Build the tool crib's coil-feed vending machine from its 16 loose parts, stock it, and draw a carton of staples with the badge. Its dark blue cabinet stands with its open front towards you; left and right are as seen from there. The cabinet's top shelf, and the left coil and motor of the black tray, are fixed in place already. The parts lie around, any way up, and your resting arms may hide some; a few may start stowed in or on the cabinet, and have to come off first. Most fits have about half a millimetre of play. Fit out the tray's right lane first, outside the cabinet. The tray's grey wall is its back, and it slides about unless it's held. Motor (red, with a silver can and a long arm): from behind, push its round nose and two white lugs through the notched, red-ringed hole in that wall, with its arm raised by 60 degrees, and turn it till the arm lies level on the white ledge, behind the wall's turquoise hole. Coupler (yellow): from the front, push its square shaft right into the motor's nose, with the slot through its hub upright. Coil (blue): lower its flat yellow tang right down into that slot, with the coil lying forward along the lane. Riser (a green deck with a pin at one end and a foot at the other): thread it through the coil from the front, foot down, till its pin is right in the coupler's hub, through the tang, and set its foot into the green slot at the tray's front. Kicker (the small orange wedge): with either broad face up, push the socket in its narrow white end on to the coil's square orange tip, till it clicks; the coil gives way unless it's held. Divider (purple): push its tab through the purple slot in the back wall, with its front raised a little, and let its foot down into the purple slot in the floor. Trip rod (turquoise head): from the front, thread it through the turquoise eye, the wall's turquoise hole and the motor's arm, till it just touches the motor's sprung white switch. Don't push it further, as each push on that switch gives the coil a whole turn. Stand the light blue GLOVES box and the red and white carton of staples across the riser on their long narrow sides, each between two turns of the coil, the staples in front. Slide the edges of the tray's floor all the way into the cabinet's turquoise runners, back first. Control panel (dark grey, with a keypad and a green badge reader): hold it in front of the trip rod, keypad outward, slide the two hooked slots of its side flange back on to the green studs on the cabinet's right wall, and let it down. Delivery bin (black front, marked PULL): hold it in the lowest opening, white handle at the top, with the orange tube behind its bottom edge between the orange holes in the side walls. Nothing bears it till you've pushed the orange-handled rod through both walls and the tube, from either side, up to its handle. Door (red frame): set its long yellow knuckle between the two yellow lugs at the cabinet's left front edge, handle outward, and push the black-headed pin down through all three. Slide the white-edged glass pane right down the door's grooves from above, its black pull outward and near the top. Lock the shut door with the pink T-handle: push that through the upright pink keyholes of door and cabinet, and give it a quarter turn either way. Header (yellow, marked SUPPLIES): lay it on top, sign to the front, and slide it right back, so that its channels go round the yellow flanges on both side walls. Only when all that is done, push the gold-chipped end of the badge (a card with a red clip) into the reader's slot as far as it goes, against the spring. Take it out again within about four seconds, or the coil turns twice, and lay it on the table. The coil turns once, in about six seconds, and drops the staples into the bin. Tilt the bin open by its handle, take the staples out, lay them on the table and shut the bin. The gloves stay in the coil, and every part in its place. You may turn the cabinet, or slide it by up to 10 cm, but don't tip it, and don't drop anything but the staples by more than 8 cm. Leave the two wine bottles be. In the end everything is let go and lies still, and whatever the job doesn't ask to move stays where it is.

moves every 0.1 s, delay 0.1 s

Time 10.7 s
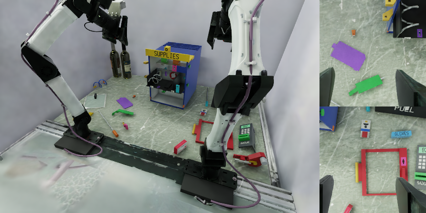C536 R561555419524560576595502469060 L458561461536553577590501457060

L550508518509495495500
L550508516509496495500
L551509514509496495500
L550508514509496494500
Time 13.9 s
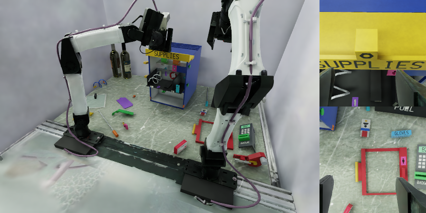C536 R561555419524561576595502469060 L508570469541527587590502457060

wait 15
L503498507500501499500
L506497513
L508495516501501498500
L510496519
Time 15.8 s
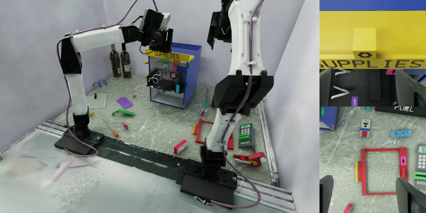C536 R561555419524561576595502469060 L508571469542528586590502456060

L510494518501500497500
L510491515502500496500
L508488511502500495500
L507487511502500495500
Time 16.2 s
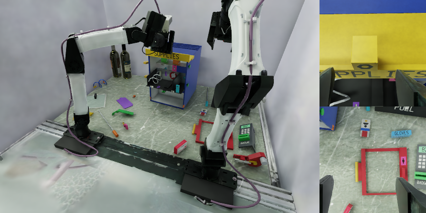C536 R561555419524561576595502469060 L510573473541529586590503456060

L508488512502500495500
L508489515502500496500
L508491515502499496500
L506492513502499497500
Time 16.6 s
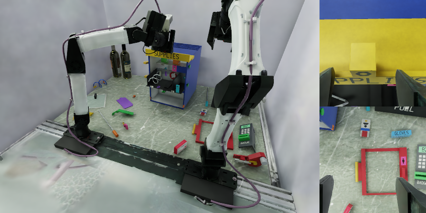C536 R561555419524561576595502469060 L511573475542528586590502455060

L505492510501500497500
L504492507501500497500
L504491507501500497500
L503491506
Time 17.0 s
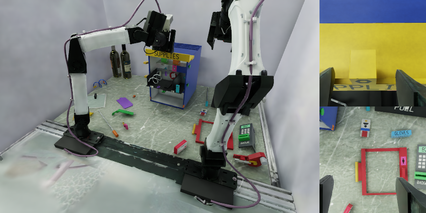C536 R561555419524561576595502469060 L511573476542528586590502456060

L504491506
L502492505
L501494504
L501496502
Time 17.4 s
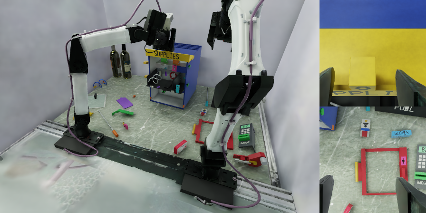C536 R561555419524561576595502469060 L512571477542527586590501456060

L501498501
L501498500
hold
hold
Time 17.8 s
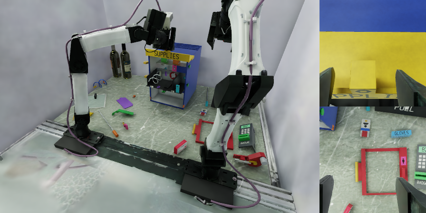C536 R561555419524561576595502469060 L512571478543526587590500456060

hold
L500500500500500500460
L500501500500500500460
L500501500500500500460
